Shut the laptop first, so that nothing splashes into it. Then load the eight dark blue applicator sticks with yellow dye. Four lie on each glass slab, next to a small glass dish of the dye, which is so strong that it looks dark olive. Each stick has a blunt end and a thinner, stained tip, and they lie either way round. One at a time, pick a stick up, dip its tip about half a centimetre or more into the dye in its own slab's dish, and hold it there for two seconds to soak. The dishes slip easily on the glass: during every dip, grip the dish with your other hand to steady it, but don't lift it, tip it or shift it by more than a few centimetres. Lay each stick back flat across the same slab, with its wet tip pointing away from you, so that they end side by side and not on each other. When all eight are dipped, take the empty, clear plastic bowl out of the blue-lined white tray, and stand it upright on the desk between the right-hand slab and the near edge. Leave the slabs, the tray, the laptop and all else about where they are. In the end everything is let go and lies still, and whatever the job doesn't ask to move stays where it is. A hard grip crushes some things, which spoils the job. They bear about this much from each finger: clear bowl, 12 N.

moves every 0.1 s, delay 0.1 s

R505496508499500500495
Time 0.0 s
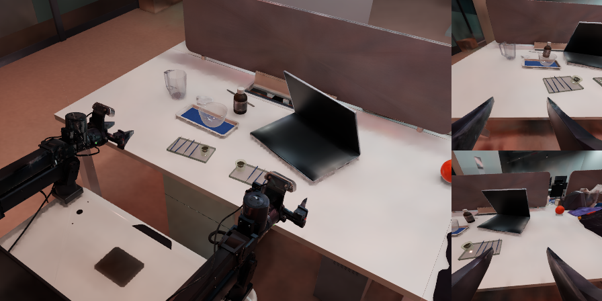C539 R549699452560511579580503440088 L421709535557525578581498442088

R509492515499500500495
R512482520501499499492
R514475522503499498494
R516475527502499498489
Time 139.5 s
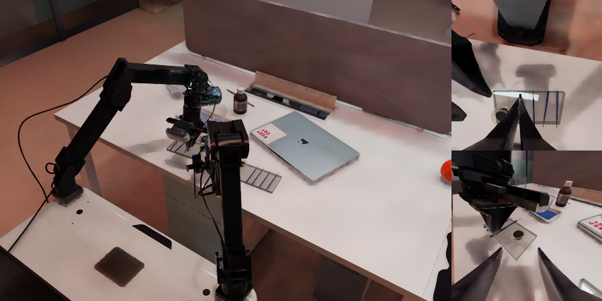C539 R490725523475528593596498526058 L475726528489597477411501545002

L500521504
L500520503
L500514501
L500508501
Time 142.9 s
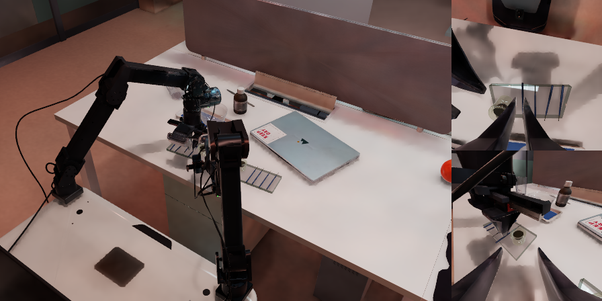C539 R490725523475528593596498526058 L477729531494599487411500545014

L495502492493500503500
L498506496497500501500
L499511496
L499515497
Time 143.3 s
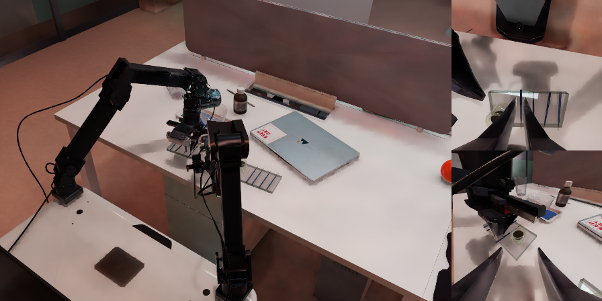C539 R490725523475528593596498526058 L475730529490597480410500544014

L500516497
L500511497
L500506497
L500505497498501500486
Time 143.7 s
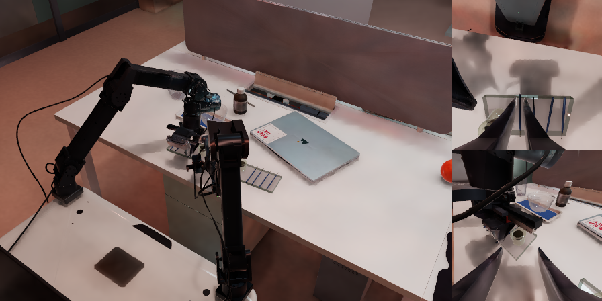C539 R490725523475528593596498526058 L475733529490597480410500544014

L500505497498501501486
L500505498
L500504499
L500504499
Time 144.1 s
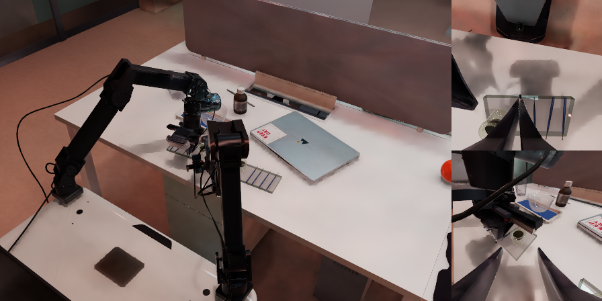C539 R490725523475528593596498526058 L475733529490597479410501544002

L500504498
L500504499
L500504499
L500495499
L500487499
L499480498
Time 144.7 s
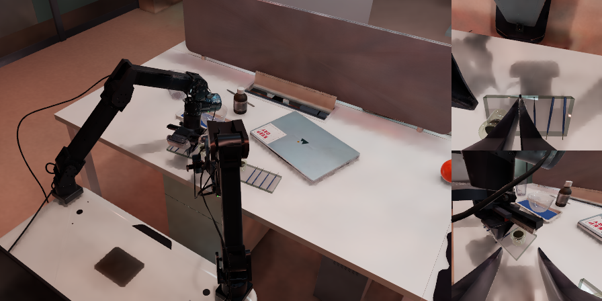C539 R490725523475528593596498526058 L475733529490597479411500545002

L499473499
L499479499
L498486499
L498492499
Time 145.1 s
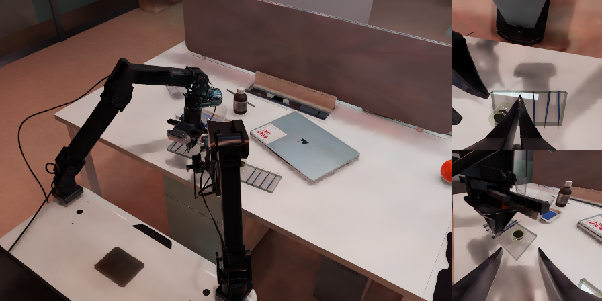C539 R490725523475528593596498526058 L476728529489597478411500545002

L499493500
L499493500
L499492500
L500493500
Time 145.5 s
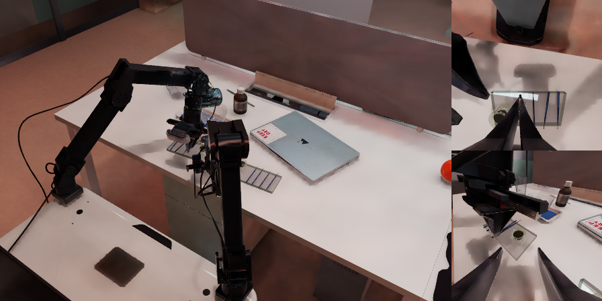C539 R490725523475528593596498526058 L475727529488597478411500545002

L500496500
hold
hold
hold
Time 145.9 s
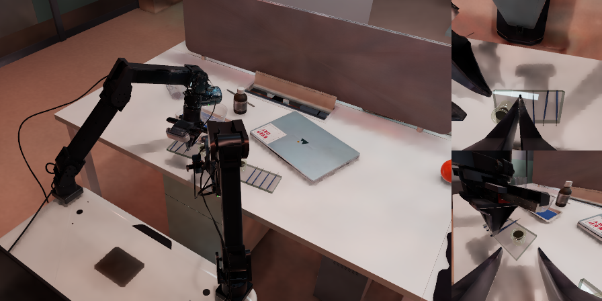C539 R490725523475528593596498526058 L475726529489597478411500545002

hold
L499509502
L499519503
L501521503
L502520502
L501513501
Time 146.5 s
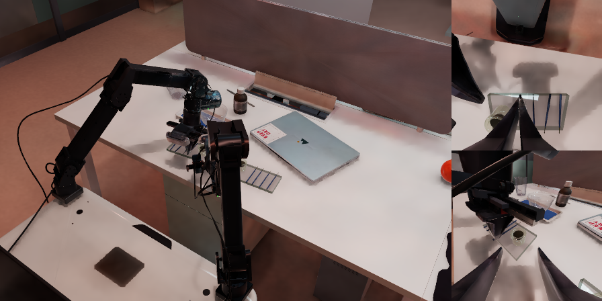C539 R490725523475528593596498526058 L475730529489597478411500545002

L501507501
L500504501500500500514
L500504500500500500513
L500504500500500500508
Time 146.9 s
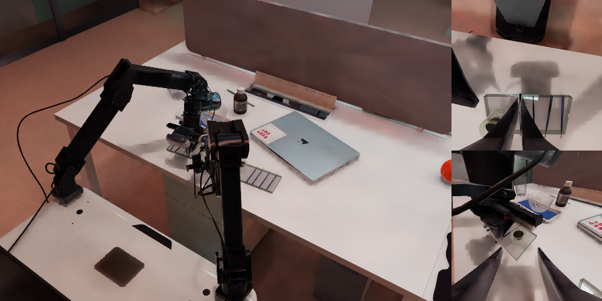C539 R490725523475528593596498526058 L475732529490597478411500545009

L501503500
L500502500
L500502500
L500493500
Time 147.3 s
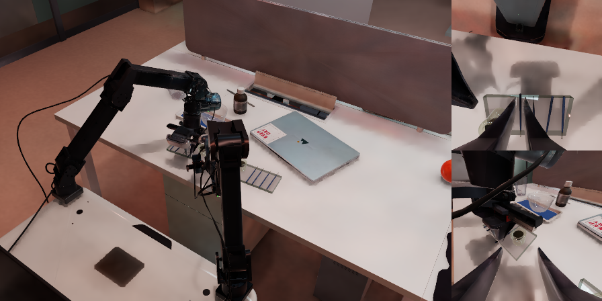C539 R490725523475528593596498526058 L475733529490597478411501545014

L500483500
L502484505505500498500
L503489508509500495500
L505493511512500494500
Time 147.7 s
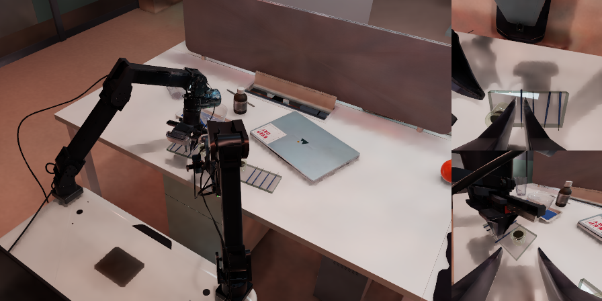C539 R490725523475528593596498526058 L475729530491598481411501545014

L505496509510500496500
L505499509509500497500
L504500509509499497500
L504500510509499496500
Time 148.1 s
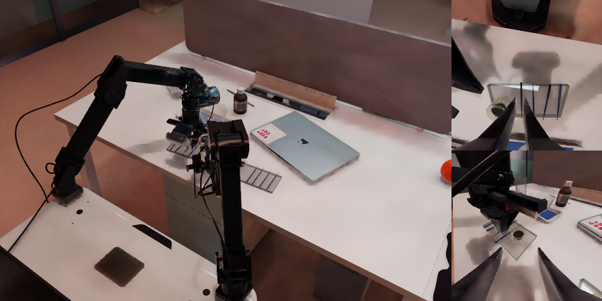C539 R490725523475528593596498526058 L477729533496600491411500546014

L505500510510500495500
L504499508508500496500
L504497505505500498500
L502497503
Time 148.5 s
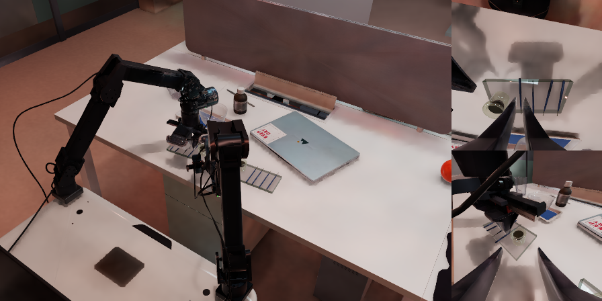C539 R490725523475528593596498526058 L478730535500600499411500546014

L501497502
L501497502
L501497502
L501497502
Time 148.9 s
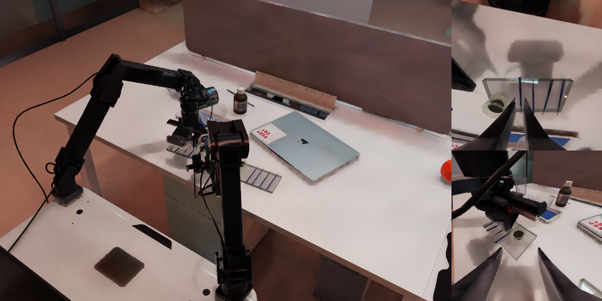C539 R490725523475528593596498526058 L478730535500600500411500546014

L501498501
hold
hold
L502500504493500503500
L504501507485500507500
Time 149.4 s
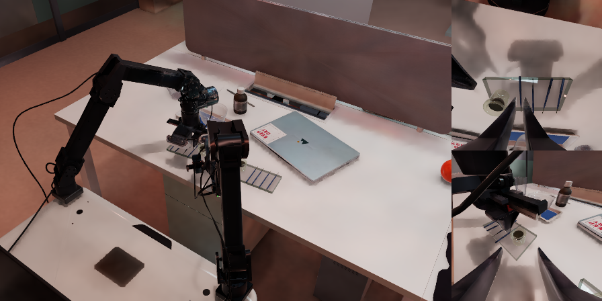C539 R490725523475528593596498526058 L479728536500600501411500546014

L501506505480500510500
L496508501480501511500
L495504496487502507500
L495502492493502504500
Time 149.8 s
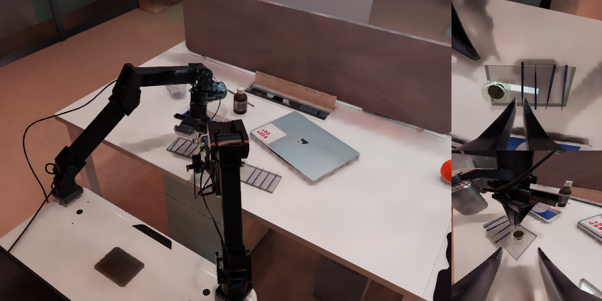C539 R490725523475528593596498526058 L481729540492598483410501544014

L497506494496501502500
L499512496
L498516496
L499517497
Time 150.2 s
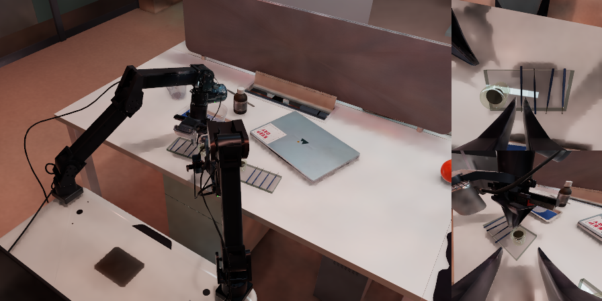C539 R490725523475528593596498526058 L480731539490597480411500545014

L500511498
L500506498
L500505498498500500486
L500506498498500500486
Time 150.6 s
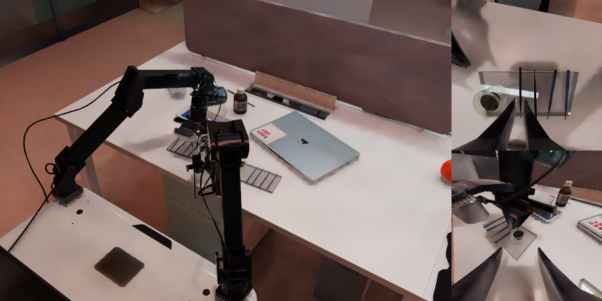C539 R490725523475528593596498526058 L480733539490597479411500545008

L499506498
L499505498
L499505498
L499505498
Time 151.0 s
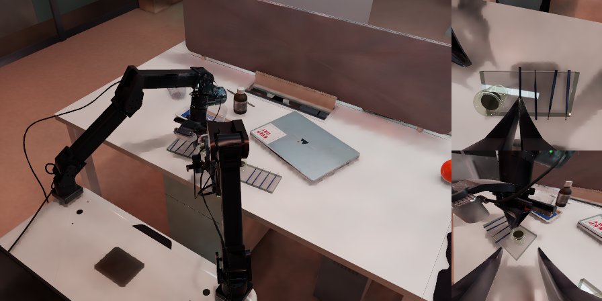C539 R490725523475528593596498526058 L480733539490597479411501545002

L499505498
L499505498
L499497498
L499488498
L499480498
L498476497
L497486496
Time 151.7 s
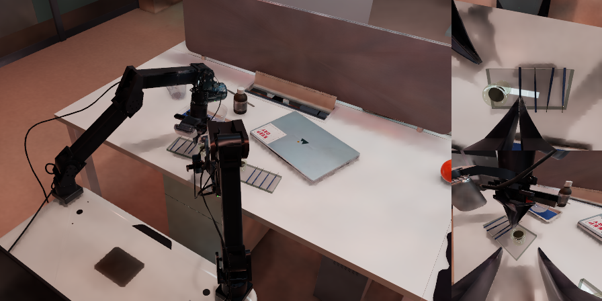C539 R490725523475528593596498526058 L481728540491597479411501545002

L497495496
L498499497
L498499498
L498499498
